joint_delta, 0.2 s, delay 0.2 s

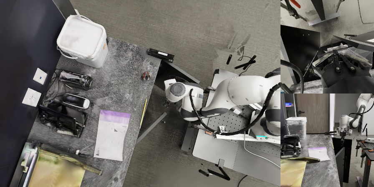R joints -2 33 6 -120 -9 153 22, 575 42 -45, -1 -2 -100, 21 98 -2, 0. Camera 676 287 1235, 6 -17 -98, -94 -35 0

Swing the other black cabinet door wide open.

R553533501549507510576501
